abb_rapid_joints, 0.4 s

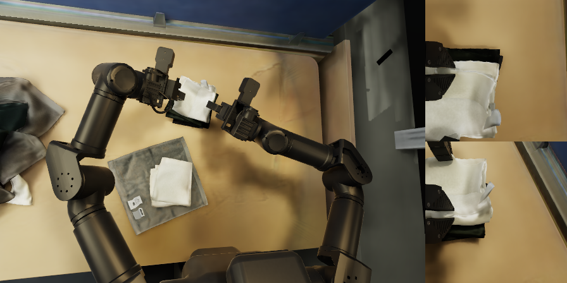R joints -75 -35 84 -104 -143 -5 -69, 525 -16 133, 41 19 -89, -27 -91 -32, 10. L joints -74 30 -58 -57 121 80 41, 558 110 119, 12 -35 -93, -28 -91 30, 9. Camera 306 215 1018, 9 -25 -96, -2 -97 25
T_ROB_R: MoveAbsJ [-74.8,-34.8,84.3,-104.2,-142.7,-5.3,-69.2], vmax, fine, tool0;
T_ROB_R: g_MoveTo 10.0;
T_ROB_L: MoveAbsJ [-74.5,30.1,-57.8,-56.9,121.0,80.3,41.0], vmax, fine, tool0;
T_ROB_L: g_MoveTo 9.1;

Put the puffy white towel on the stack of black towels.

T_ROB_R: MoveAbsJ [-73.8,-35.5,85.0,-104.2,-141.8,-5.4,-68.1], vmax, fine, tool0;
T_ROB_R: g_MoveTo 0.0;
T_ROB_L: MoveAbsJ [-76.6,31.7,-64.5,-57.8,119.2,77.2,33.9], vmax, fine, tool0;
T_ROB_L: g_MoveTo 0.0;
